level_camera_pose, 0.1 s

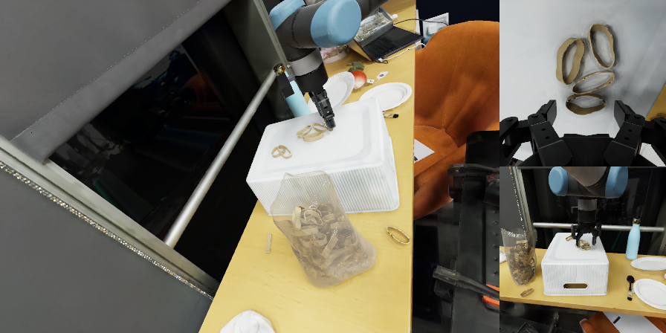R 28 398 606, 0 100 -1, -6 1 100, 68. Camera 583, -31 57 76, 88 48 0
R507599401500600499494501600068

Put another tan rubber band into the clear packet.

R507600401500600500494500600069
